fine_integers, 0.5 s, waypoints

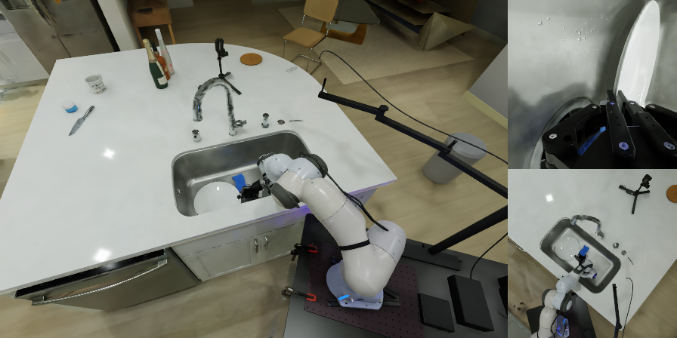R 333 569 -216, -38 74 -55, -25 49 84, 8. Camera -308 298 978, 58 17 -80, 27 -96 0
33332,56948,-21616,6050,-25094,-13548,756

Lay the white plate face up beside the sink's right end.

33259,56959,-20264,6147,-25021,-13519,21
